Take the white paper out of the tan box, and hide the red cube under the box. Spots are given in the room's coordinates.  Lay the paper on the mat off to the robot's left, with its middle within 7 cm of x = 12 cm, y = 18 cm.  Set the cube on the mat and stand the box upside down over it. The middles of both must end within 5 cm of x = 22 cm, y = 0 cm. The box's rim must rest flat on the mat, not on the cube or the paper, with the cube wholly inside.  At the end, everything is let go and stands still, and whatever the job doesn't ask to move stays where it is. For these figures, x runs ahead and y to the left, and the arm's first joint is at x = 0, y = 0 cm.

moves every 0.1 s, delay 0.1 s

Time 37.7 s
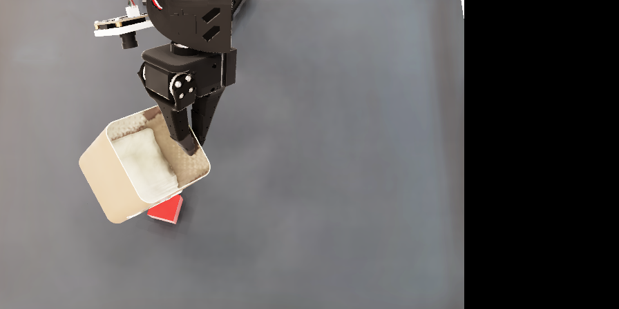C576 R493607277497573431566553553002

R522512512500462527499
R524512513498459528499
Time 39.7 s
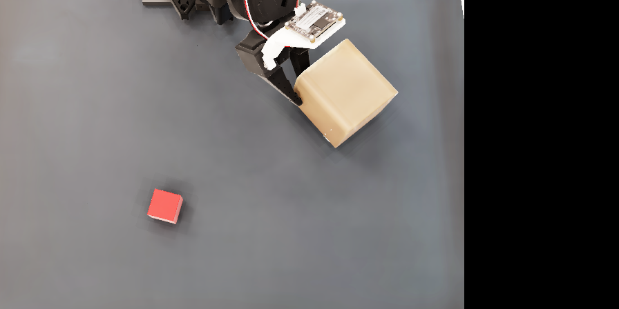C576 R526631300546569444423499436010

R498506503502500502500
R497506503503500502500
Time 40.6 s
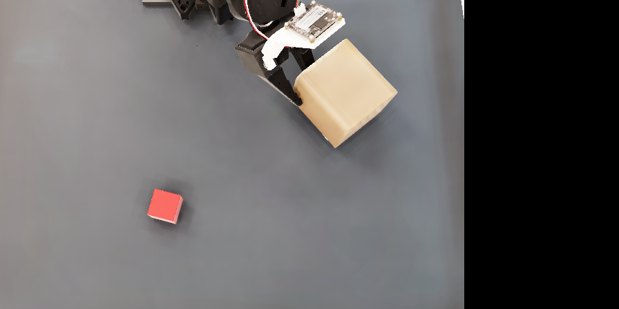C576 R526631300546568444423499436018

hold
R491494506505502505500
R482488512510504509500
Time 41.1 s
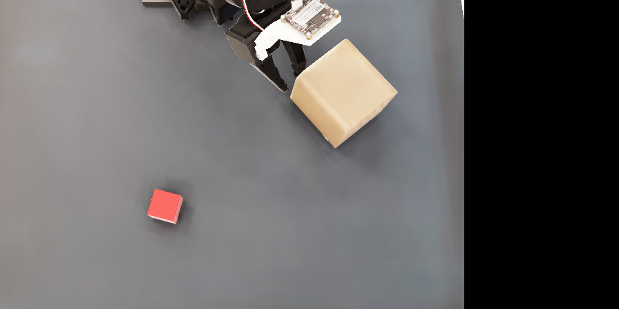C576 R522631305539579452423499436018

R492468505511502510527
R497474500509501508518
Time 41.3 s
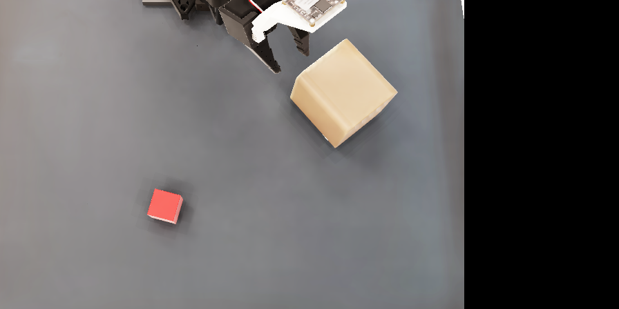C576 R519624307532586459422499437032

R500485499505501504511
R501494498
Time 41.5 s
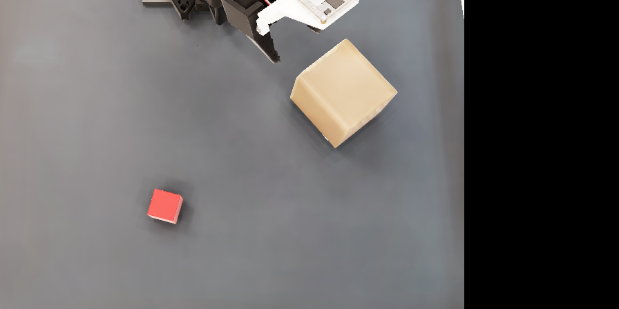C576 R518619308525591466422498437049

R500498499
R500498499
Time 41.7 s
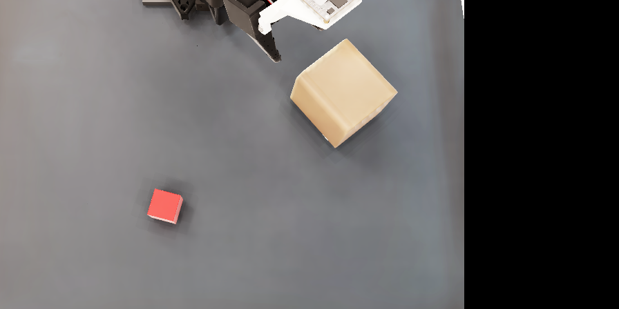C576 R518618308525591466422498437050

R500498499
hold
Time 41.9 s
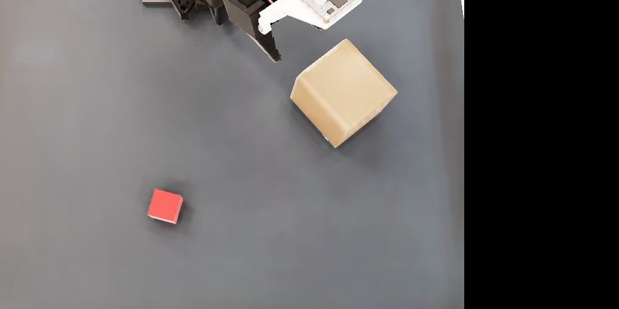C576 R518618308525591466422498437050

hold
hold
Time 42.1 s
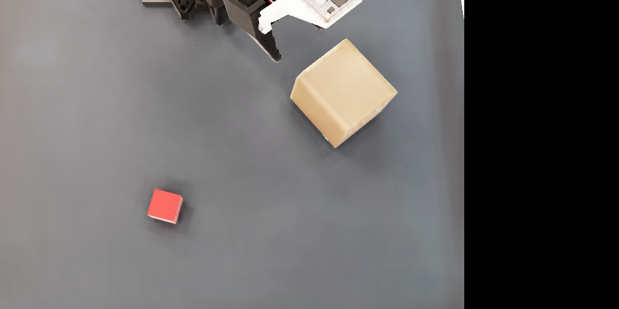C576 R519618308525591466422498437050

hold
hold
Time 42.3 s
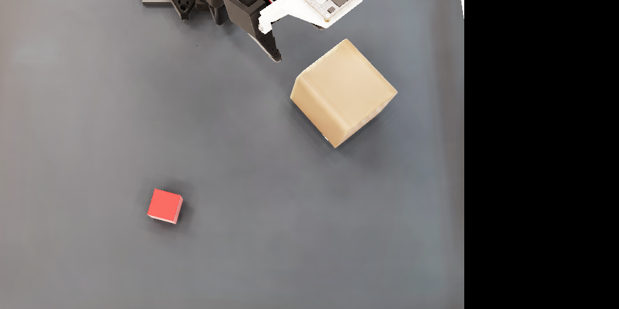C576 R519618308525591466422498437050

R490499488500512500500
R480497476501524500500
R470495464501533500500
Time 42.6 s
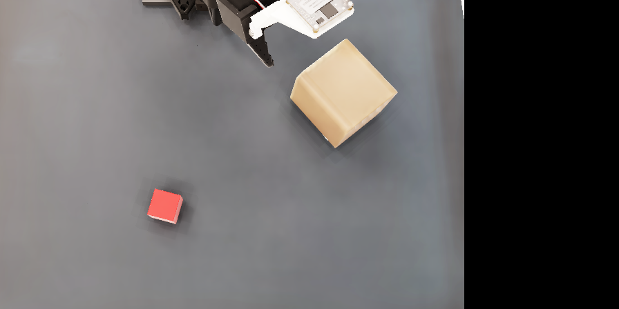C576 R515618305520592465415498447050

R463495455501538499500
R458501454501536499500
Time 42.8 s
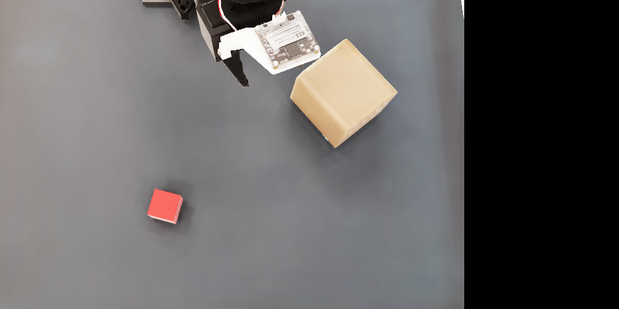C576 R508617297510592463405498470050

R456507456501533499500
R457514463500527498500
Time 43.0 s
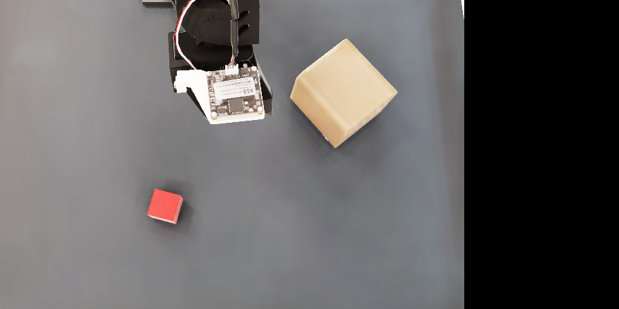C576 R499617287501593462400499495050

R459518469500523499500
R470515478501516499500
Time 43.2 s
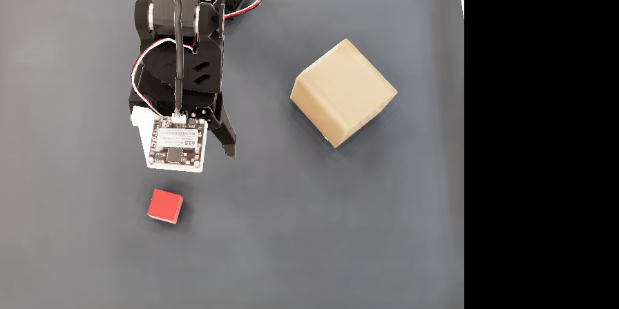C576 R490620280494593463401500514050

R479510484500510499500
R490504491499505500500
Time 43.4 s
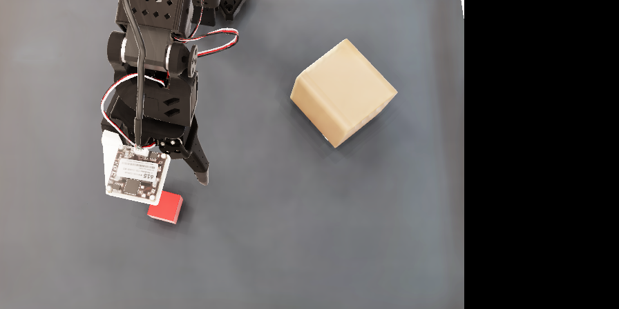C576 R485623276492593465403500523050

R497501497
hold
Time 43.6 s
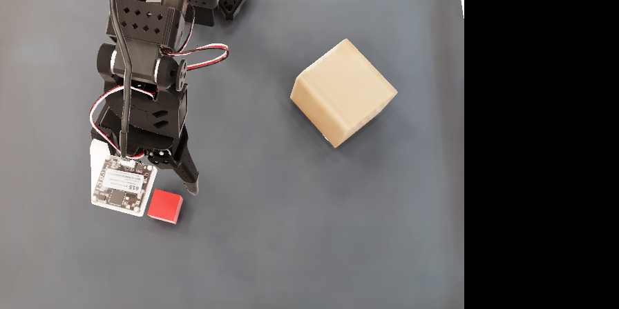C576 R483624274491593465403500526050

hold
R499509494508501497500
R498519489518501495500
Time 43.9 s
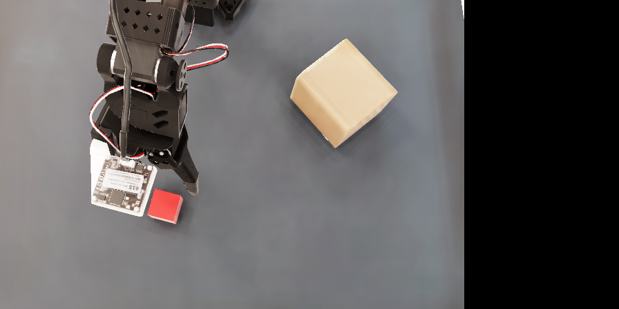C576 R483625273491594466403500526050

R498525491518501495500
R499525492513500497500
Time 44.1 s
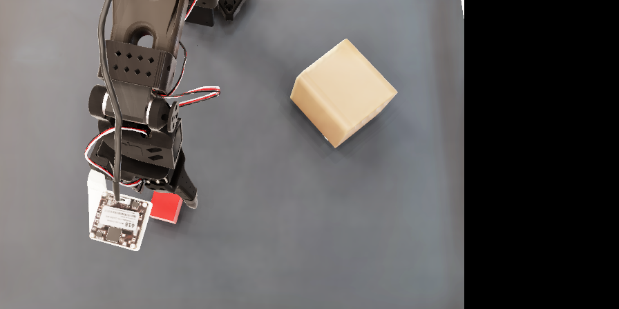C576 R482629271494598479404500526050

R503519496507499498500
R505514498503498499500
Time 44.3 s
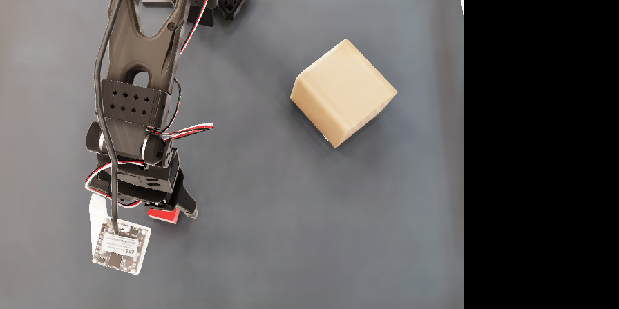C576 R482634270497599488404500526050

R505507499501498500466
R502503499500499500466
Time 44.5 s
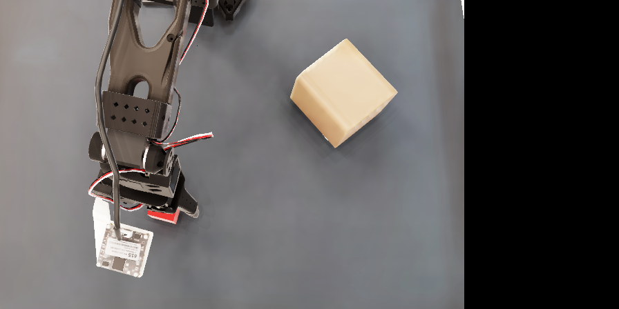C576 R482636270497600490404500526050

R501500499499500500477
R502500499499500500488
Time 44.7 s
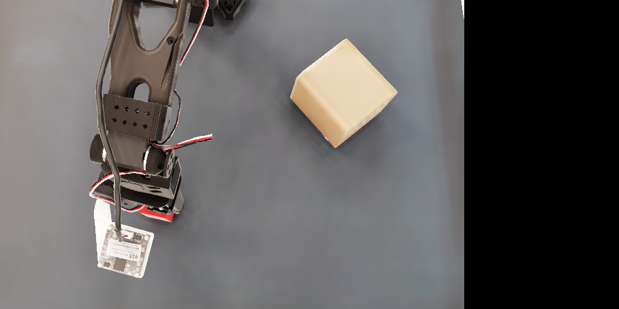C576 R483637270498600491404500526029

R502500499500499500488
R501499499500499500488
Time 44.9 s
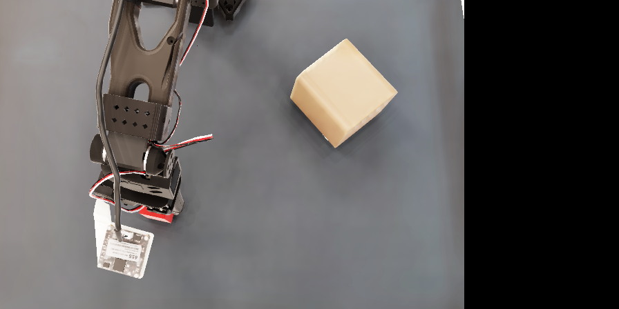C576 R482637270497599490404500526029

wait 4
R503486501495499501490
R505471501490498502490
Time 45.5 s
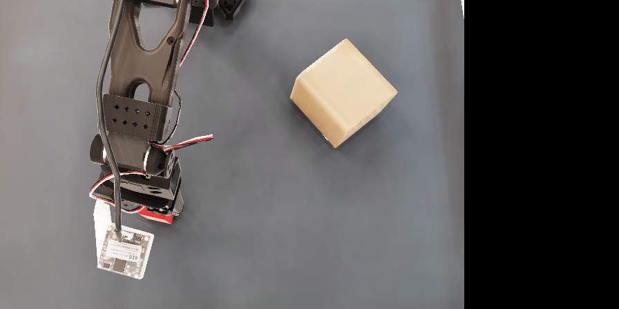C576 R483636270497599490403500526029

R521475509493488502490
R537488517499478502490
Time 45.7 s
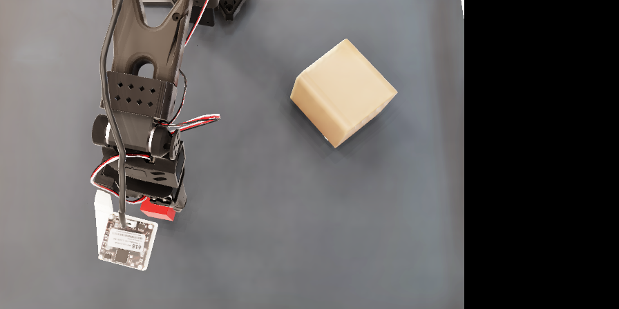C576 R485631271496598483403500523029

R529508515506482501490
R514521509508490500490
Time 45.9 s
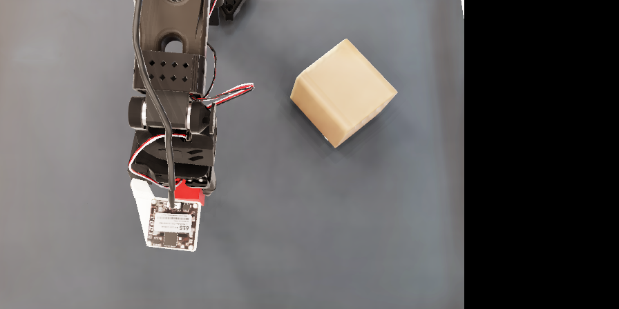C576 R493629274498599483400499508029

R505522505506496500490
R502519504504498500490
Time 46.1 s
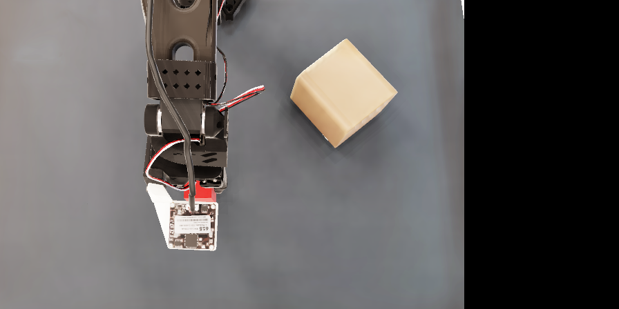C576 R494632274499599486400499505029

R500510502502499500518
R500504503502499500518
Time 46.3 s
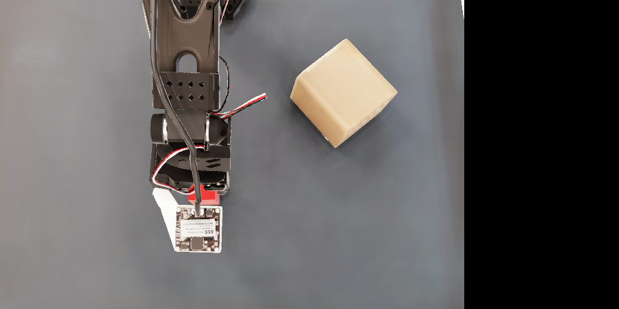C576 R495636274499599488400499503031

R500501502501499500514
R500501502
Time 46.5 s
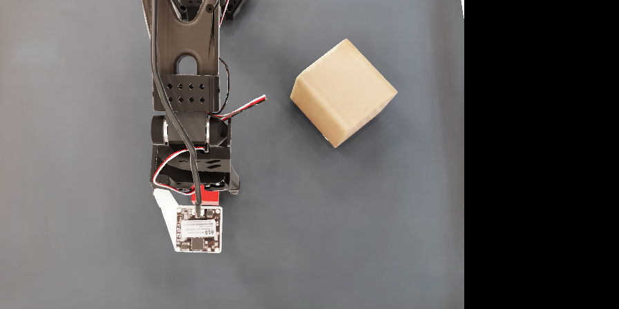C576 R495636274499599488400499503043

R500502502
R500502502
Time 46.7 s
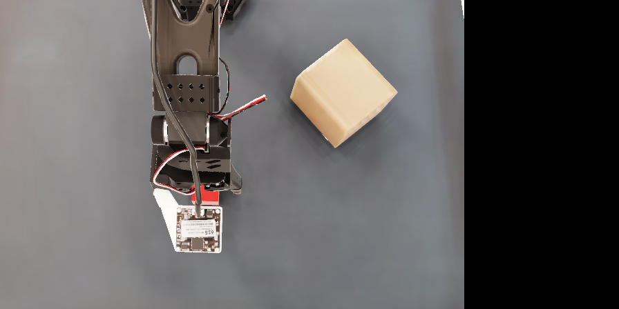C576 R495636274499599488400499503046

R500501502
hold
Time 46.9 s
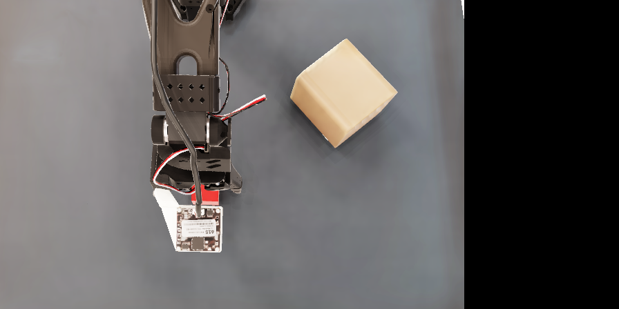C576 R495637275499599489400499503046

hold
hold
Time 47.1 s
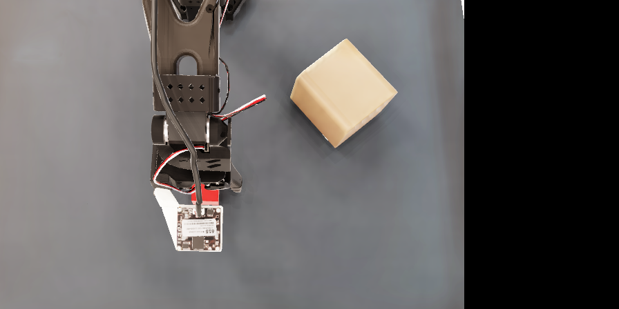C576 R495637275499599489400499502046

hold
R498483500494501500500
R497467499489501500500
R512458510488494500500
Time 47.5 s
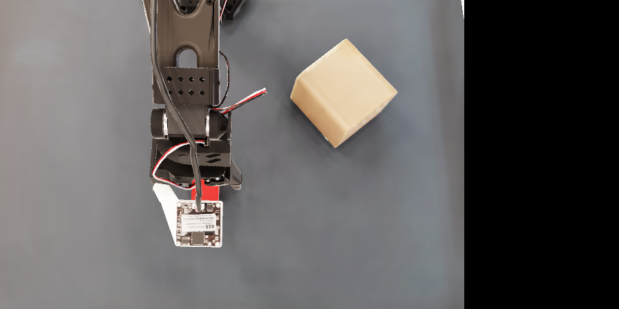C576 R495633275499599484400499502046

R528457524491487500500
R542470533497479499516
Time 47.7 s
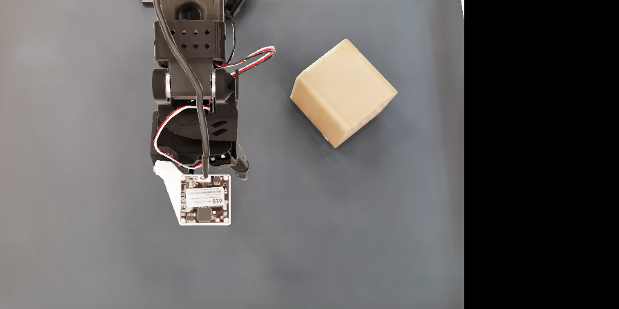C576 R499624278500597476400499496046

R548484537501474499516
R543493534503475500537
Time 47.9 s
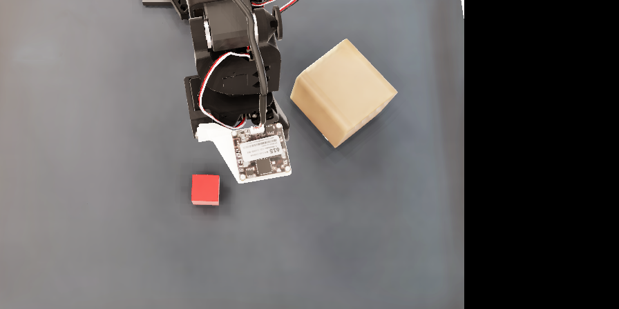C576 R508619285504597475403498477055

R535496528502478500529
R527499522502483500536
